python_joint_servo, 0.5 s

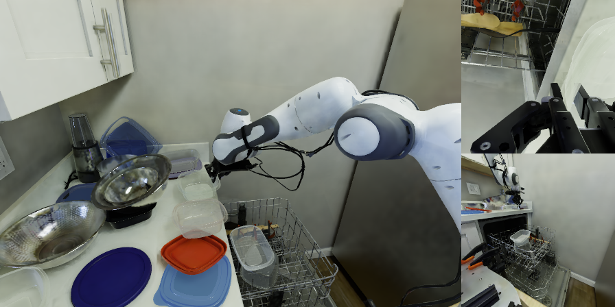R joints 27 40 -2 -84 6 146 14, 731 341 45, 30 17 -94, -15 98 13, 19. Camera -81 528 551, 87 -27 -42, -29 -96 2
arm.servo_j([0.464, 0.705, -0.041, -1.467, 0.107, 2.549, 0.250])
arm.gripper.move(0.019)

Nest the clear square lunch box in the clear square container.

arm.servo_j([0.473, 0.605, -0.050, -1.550, 0.098, 2.507, 0.267])
arm.gripper.move(0.080)
